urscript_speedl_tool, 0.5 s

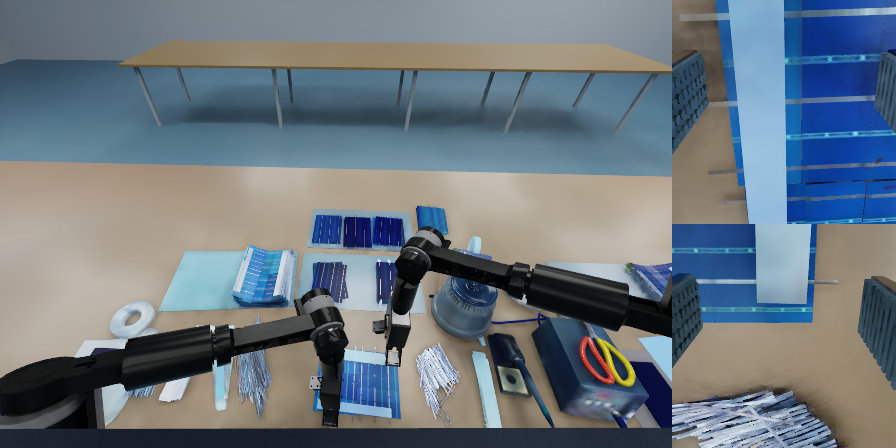R 142 771 345, 1 100 0, 11 0 99, 64. L -5 824 243, 1 100 5, 12 -6 99, 68. Base. Camera 839, 0 68 74, 100 0 0

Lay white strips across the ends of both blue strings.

speedl(in_tool([-0.003, 0.000, -0.009, 0.00, 0.00, 0.00]), a=5) # right
rq_move(57) # right
speedl(in_tool([0.000, 0.000, 0.000, 0.00, 0.00, 0.00]), a=5) # left
rq_move(46) # left
set_base([0.000, 0.000, 0.000])
